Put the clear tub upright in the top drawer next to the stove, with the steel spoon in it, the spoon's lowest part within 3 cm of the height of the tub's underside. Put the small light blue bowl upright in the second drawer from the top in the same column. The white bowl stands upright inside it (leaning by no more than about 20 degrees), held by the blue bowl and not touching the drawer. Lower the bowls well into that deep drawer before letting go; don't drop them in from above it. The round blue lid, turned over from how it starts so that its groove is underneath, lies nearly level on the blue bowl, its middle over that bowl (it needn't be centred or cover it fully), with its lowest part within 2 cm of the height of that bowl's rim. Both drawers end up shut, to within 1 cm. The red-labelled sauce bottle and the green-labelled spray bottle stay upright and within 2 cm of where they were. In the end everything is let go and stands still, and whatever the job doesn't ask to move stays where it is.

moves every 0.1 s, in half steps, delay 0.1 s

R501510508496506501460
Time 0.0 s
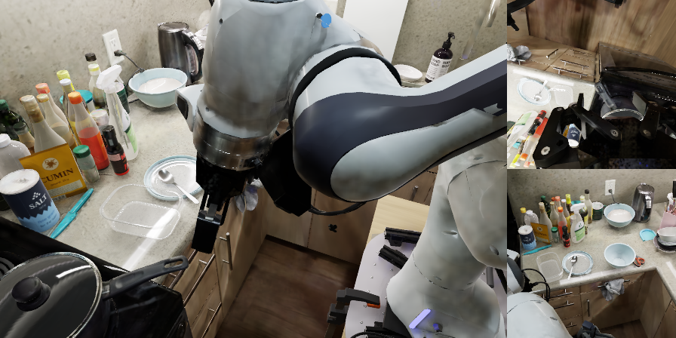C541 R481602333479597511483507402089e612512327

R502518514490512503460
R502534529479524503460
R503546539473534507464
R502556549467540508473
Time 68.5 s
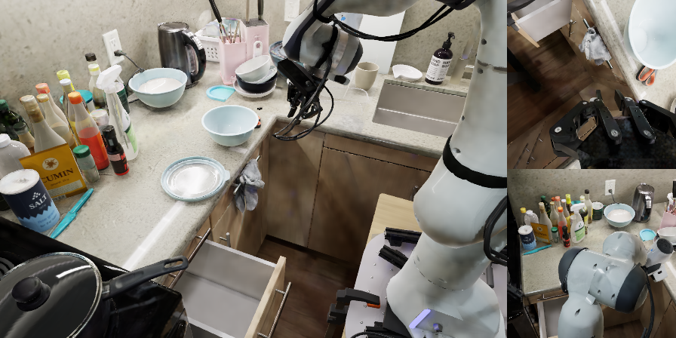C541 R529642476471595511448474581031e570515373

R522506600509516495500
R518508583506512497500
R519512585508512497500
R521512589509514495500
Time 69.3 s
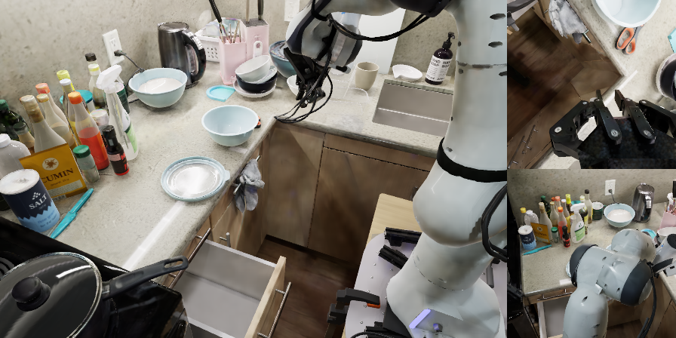C541 R537640498477594524461468586031e567521382

R523514602511516495500
R517514587508512497500
R519516589508512497500
R518516593508514497500
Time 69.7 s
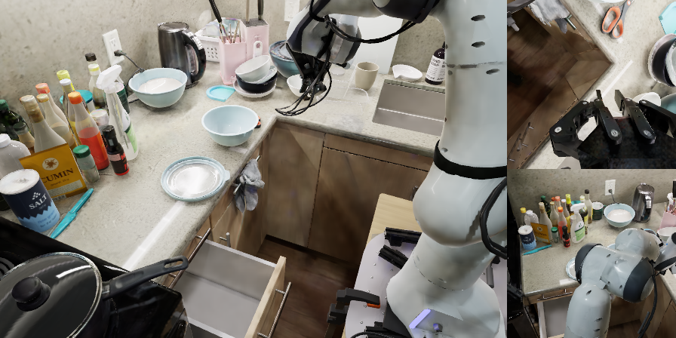C541 R541639509480593530467465588031e565525387

R523514604511516495500
R517516587509512495500
R519518591509512495500
R520518595511514495500
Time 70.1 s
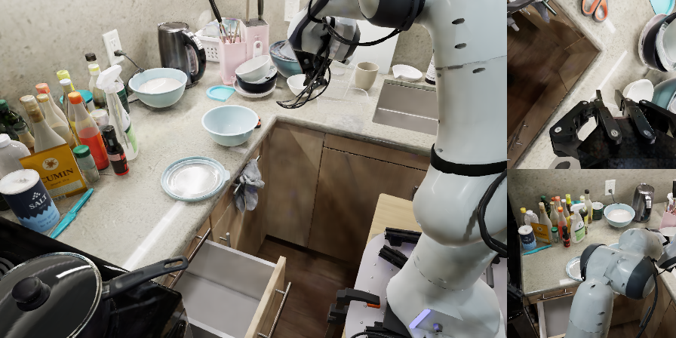C541 R544638519483592535473462589031e563529392

R523516606511516495500
R517516589508512497500
R513526588508512497500
R509534586506510497500
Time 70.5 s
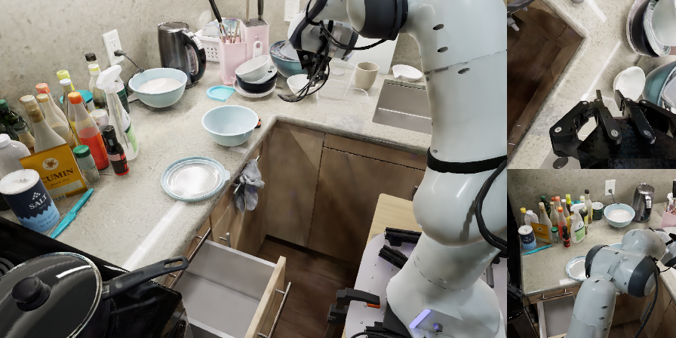C541 R549638531488591540480458589031e561534397

R510536584506508497500
R508538578506508497500
R506534563504506499500
R500536550
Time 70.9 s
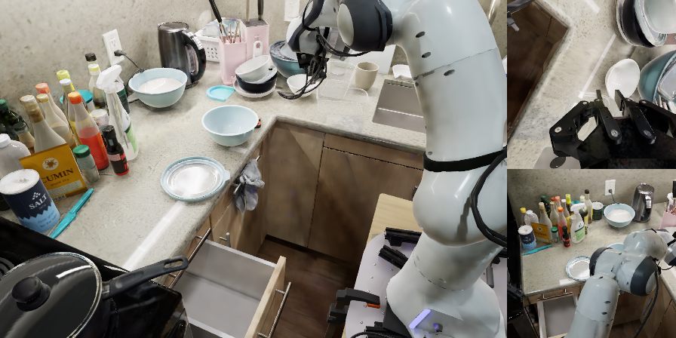C541 R551640540491590544484455588031e560541402

R497538542
R495538536
R494538531
R495538528
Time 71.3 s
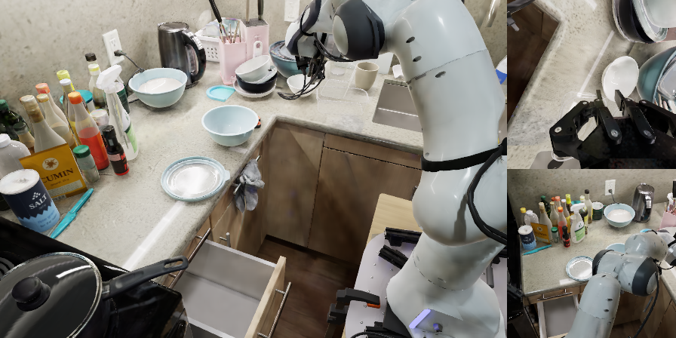C541 R551643544493589545485454588031e559546405

R493536525
R493536525
R493532521
R494528517
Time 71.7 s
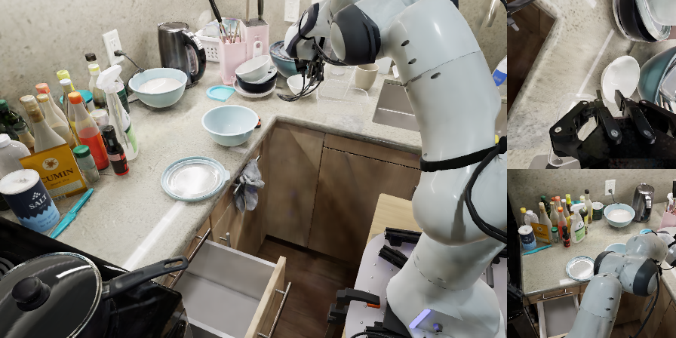C541 R551645546493589545485454588031e559548407

R492524513
R493522511
R493518509
R493514507
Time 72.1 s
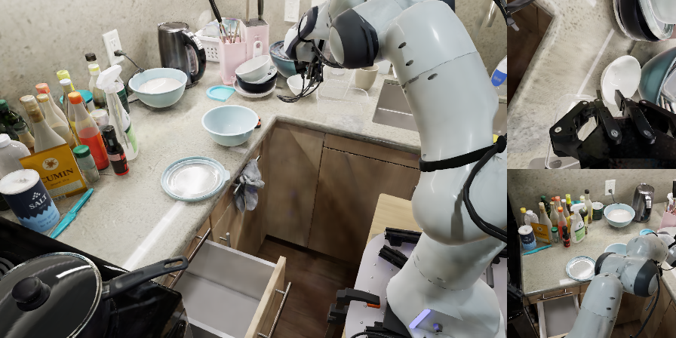C541 R551647547493589545485454588031e559551408

R494506503
R494500501
R494498497
R496498498
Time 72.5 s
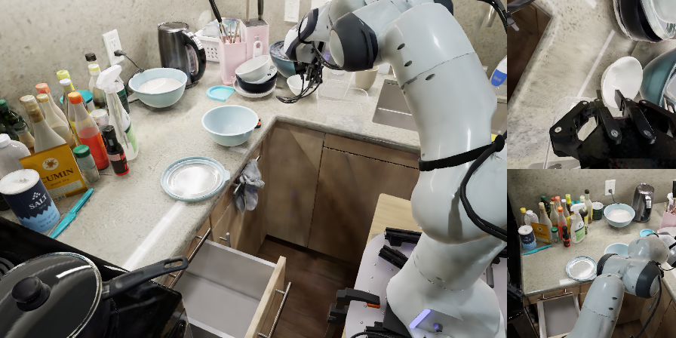C541 R550648548492589545485455588031e559552409

R501498496
R501500496
R501500496
R502500496
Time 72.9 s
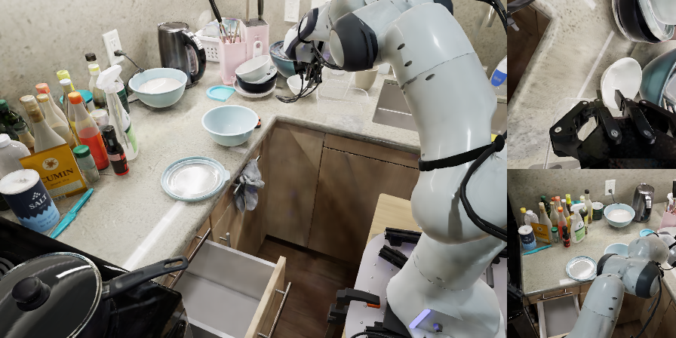C541 R550648548492589545485455588031e559552409

R502500496
R502500496
R502500496
R502500496
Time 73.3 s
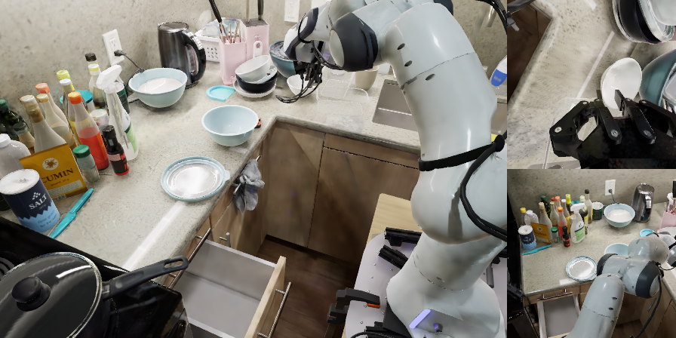C541 R550648548491589544485455588031e559553409

R502500496
R502500496
R502500496
R502500496
R502498496
R501498496
R500496498
R500496498
R501510506
R502526512
R501540520
R500552528
R495558536
R493558543
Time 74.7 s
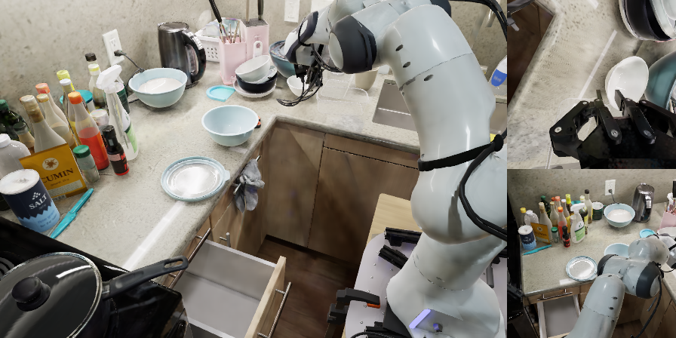C541 R551653548492590543485456589031e559555411

R491542541
R489528537
R490514533
R488506529
